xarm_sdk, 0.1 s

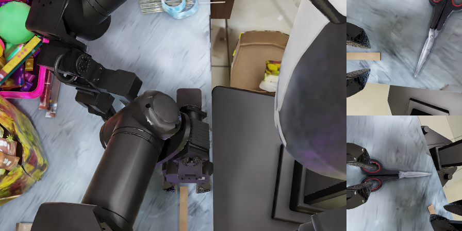R 347 11 35, -43 9 -90, 21 98 -1, 29. L 197 143 38, -5 20 -98, -98 -18 1, 39. Camera 202 263 966, 6 -28 -96, -98 -20 0
right.set_servo_cartesian([346.7, 11.3, 35.5, -179.7, -25.9, 168.0])
right.set_gripper_position(265)
left.set_servo_cartesian([197.3, 143.3, 38.1, 179.4, 11.9, -79.7])
left.set_gripper_position(362)

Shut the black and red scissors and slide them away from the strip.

right.set_servo_cartesian([361.4, 8.2, 65.0, -179.9, -25.7, 168.0])
right.set_gripper_position(272)
left.set_servo_cartesian([200.8, 137.7, 68.6, 179.8, 11.8, -80.0])
left.set_gripper_position(366)
